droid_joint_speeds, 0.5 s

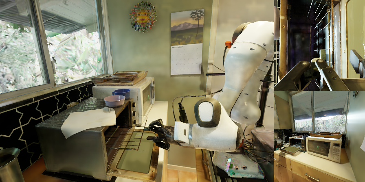R joints 20 -23 39 -163 -88 123 49, 378 215 155, 93 -27 -26, -28 -2 -96, 45. Camera 214 749 498, 35 -91 -24, -93 -35 -5

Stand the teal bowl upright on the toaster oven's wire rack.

[0.34, -0.36, -0.30, 0.27, 0.93, -0.01, -0.77, 0.49]
